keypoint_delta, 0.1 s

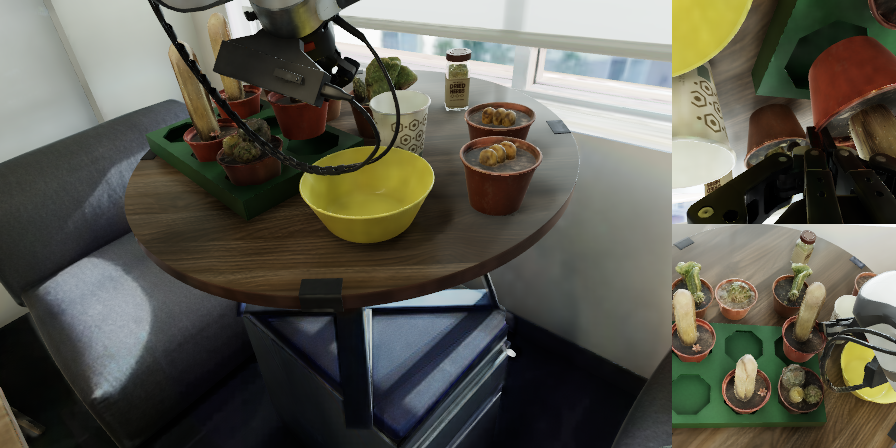R -44 245 666, 10 81 58, -86 -22 45, 4. Camera 379, -7 59 80, 99 11 0

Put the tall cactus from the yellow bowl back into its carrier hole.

R504511509501498504509500500
